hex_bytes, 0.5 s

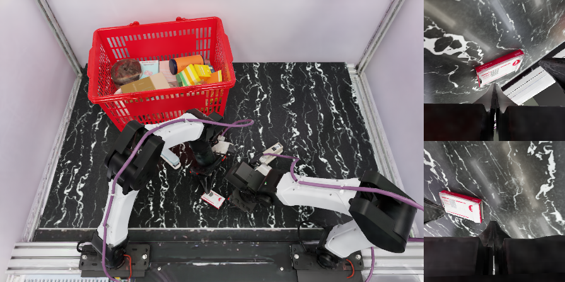R 52 921 325, -24 92 32, 78 38 -50, 0. L -22 923 372, 29 86 -42, 76 -48 -45, 0. Camera 957, -1 86 51, 100 1 0

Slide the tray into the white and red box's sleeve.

8097FD7E77FD7FE7FBFF28078017F280681180FFF6
